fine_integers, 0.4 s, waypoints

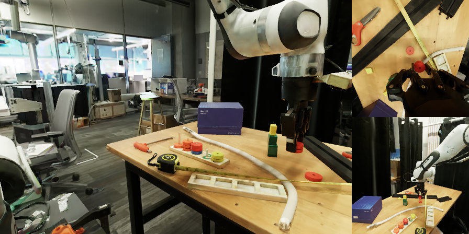R 615 -105 88, 1 -3 -100, -100 -7 -1, 37. Camera 78 -301 271, 61 76 -21, 78 -63 -2
61525,-10517,8773,22815,-21373,515,3690

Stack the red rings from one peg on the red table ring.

64941,-14237,4436,22983,-21413,9,8
